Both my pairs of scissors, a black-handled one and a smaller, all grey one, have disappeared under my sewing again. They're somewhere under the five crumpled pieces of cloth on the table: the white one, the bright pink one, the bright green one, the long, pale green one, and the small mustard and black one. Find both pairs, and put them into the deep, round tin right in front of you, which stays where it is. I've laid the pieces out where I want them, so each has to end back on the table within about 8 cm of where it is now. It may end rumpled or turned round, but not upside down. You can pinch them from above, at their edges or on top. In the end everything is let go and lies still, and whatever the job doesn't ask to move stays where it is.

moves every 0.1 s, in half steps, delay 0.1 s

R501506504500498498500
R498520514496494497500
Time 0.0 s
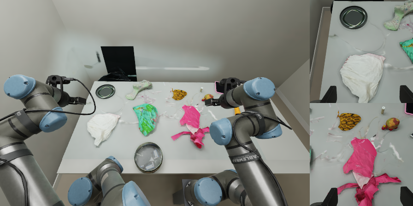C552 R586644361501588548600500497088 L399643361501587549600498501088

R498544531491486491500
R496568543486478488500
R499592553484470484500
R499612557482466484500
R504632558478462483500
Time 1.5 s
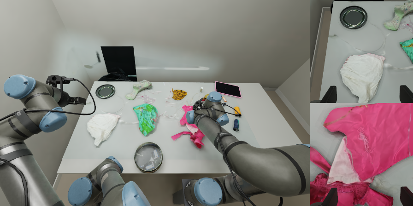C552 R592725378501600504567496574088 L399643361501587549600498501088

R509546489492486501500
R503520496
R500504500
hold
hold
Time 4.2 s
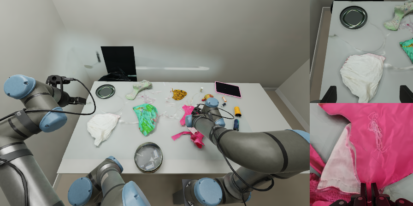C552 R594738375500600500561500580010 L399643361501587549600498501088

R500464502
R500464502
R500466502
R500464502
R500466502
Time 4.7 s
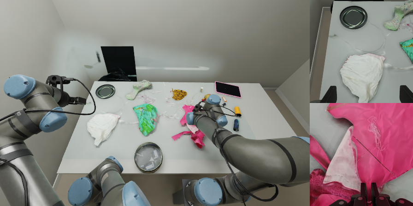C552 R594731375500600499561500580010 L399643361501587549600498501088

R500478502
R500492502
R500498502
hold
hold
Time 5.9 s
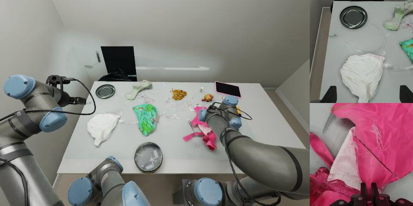C552 R620727369500600500565500576010 L399643361501587549600498501088

R621500438500506500491
R556500468
R515502492
hold
hold
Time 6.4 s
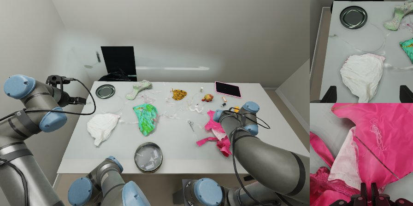C552 R641727359500600500567500574010 L399643361501587549600498501088

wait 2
L503500504
L506498513497500496500
L514498528495500493500
L522496544492500489500
L536500560492498487500
L548500574490498487500
L564508590486498486500
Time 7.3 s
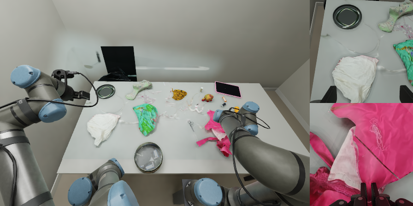C552 R641727359500600500567500574010 L404643369507589545600491502088

L582516602484498484500
L604528613480496485500
L629538618478496487500
L657552620477496491500
L687568615477496493500
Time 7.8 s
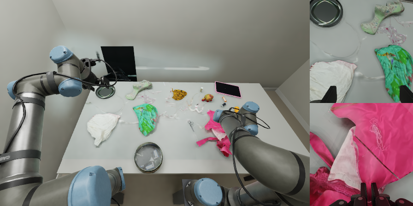C552 R641727359500600500567500574010 L427649394517593532598480507088

L715586603477496495500
L739602585475494497500
L760616560476494501500
L777630534478494505500
L785640503481496509500
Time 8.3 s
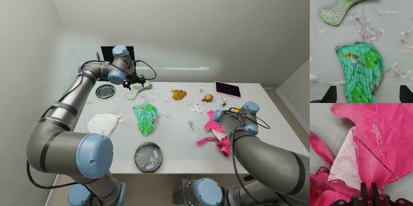C552 R641727359500600500567500574010 L479671414518597514597480515088

L681592492489496506500
L678596472489496508500
L699612450491496509500
L677600452491498507500
L659598439493498507500
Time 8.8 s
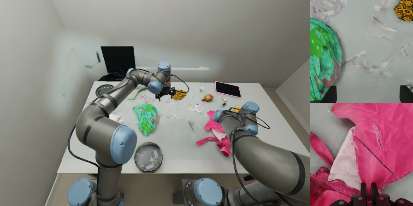C552 R641727359500600500567500574010 L529697408511599504597488520088

L667608421495496509500
L717644383494496513500
L682632381496496513500
L648616386497498510500
L614596400499498508500
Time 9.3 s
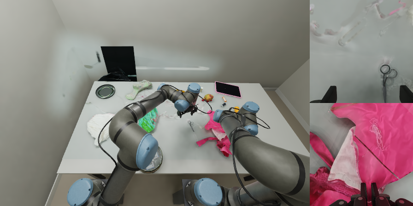C552 R641727359500600500567500574010 L569723387504600500597496523088

L583572423
L550544453501498504500
L521520479
L506506497
L500502500
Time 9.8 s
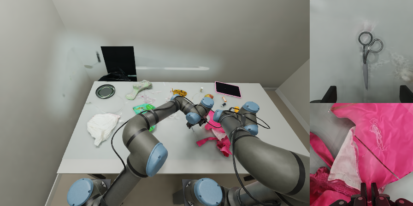C552 R641727359500600500567500574010 L583735374500600500597500524088

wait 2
L496522513
L489560538
L484574548
L488550534
L495514511
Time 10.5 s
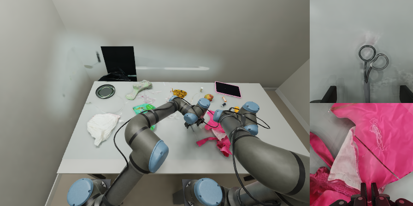C552 R641727359500600500567500574010 L582744379500600500597500524088

hold
hold
hold
hold
L500500502500500500460
L500500502500500500460
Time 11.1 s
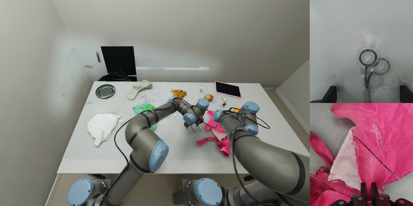C552 R641727359500600500567500574010 L581745380500600500597500524087

L500500502500500500460
L500502500498500500460
L500502500498500500460
L500502498500500500460
L498504498500500500473
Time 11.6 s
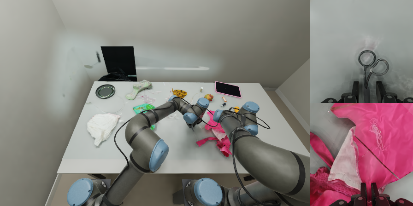C552 R641727359500600500567500574010 L581744380500600500597500524020

L499506496500500500488
L497500496498500500492
L497500496498500500492
L497500496498500500492
hold
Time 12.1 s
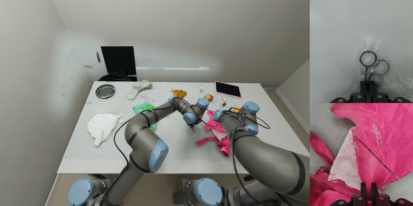C552 R641727359500600500567500574010 L581744380500600500597500524008

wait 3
L497488496
L495476495
L493466493
L495460495
L496460497
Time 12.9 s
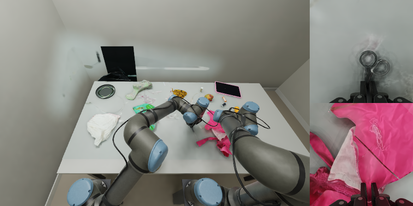C552 R641727359500600500567500574010 L580741379500600500597500524008

L496460497
L494458497
L494458497
L498472498
L500484500
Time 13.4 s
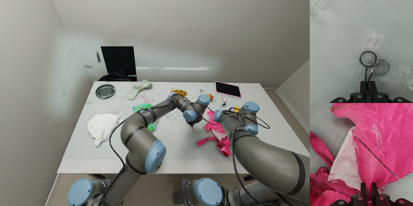C552 R641727359500600500567500574010 L579734378500600500597500524008

L502492502
L502492502
L502492502
L502492502
L500494502
L500494500
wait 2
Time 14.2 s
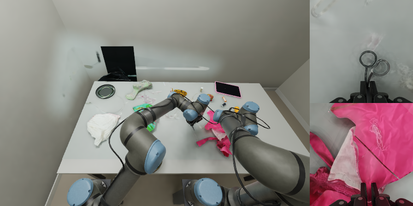C552 R641727359500600500567500574010 L579733378500600500597500524008

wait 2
L496498499
L483486492
L460470485
L436454476
L417444465
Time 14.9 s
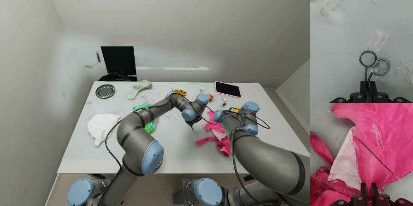C552 R641727359500600500567500574010 L574730376500600500597500524008

L399438451
L381438439
L367442427
L359450414
L354460402
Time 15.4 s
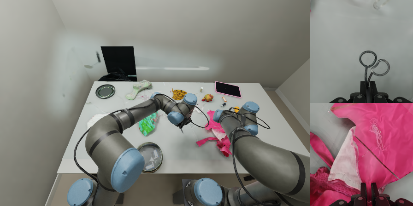C552 R641727359500600500567500574010 L548716362500600500597500524008

L351474393
L352488388
L360502385
L370514390
L383522396
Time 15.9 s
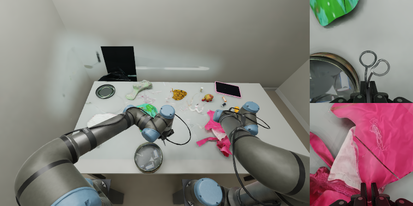C552 R641727359500600500567500574010 L515713337500600500597500524008

L399526408
L419526422
L440524441
L463516465
L484508486
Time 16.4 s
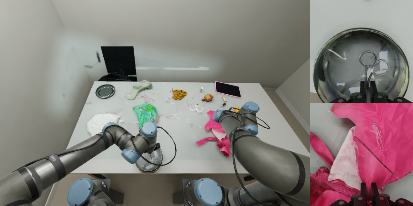C552 R641727359500600500567500574010 L495718318500600500597500524008

L496502499
hold
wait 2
L500516502
L503552506
L505594505
